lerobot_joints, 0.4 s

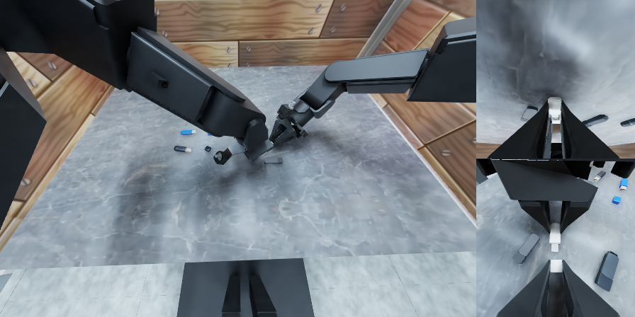R joints -87 36 112 -86 -42 59 -10, 476 -87 14, -37 64 -67, 86 51 0, 18. L joints 97 -11 -119 118 -70 -41 37, 438 -27 13, 12 -22 -97, 87 49 0, 18. Torso joints 160. Base. Camera 218 24 367, 49 0 -87, -1 -100 -1
{"right_j1.pos": -87.0, "right_j2.pos": 35.7, "right_j3.pos": 111.5, "right_j4.pos": -85.8, "right_j5.pos": -41.7, "right_j6.pos": 59.4, "right_j7.pos": -9.5, "right_grip.pos": 18, "left_j1.pos": 97.1, "left_j2.pos": -10.8, "left_j3.pos": -119.4, "left_j4.pos": 118.5, "left_j5.pos": -70.5, "left_j6.pos": -40.6, "left_j7.pos": 37.4, "left_grip.pos": 18, "t1.pos": 160.0, "forward.pos": 0.0, "left.pos": 0.0, "turn_left.pos": 0.0}

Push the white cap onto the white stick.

{"right_j1.pos": -87.2, "right_j2.pos": 35.6, "right_j3.pos": 111.4, "right_j4.pos": -85.9, "right_j5.pos": -42.3, "right_j6.pos": 59.6, "right_j7.pos": -8.7, "right_grip.pos": 0, "left_j1.pos": 96.8, "left_j2.pos": -11.0, "left_j3.pos": -119.1, "left_j4.pos": 118.1, "left_j5.pos": -70.5, "left_j6.pos": -40.5, "left_j7.pos": 37.4, "left_grip.pos": 0, "t1.pos": 160.0, "forward.pos": 0.0, "left.pos": 0.0, "turn_left.pos": 0.0}
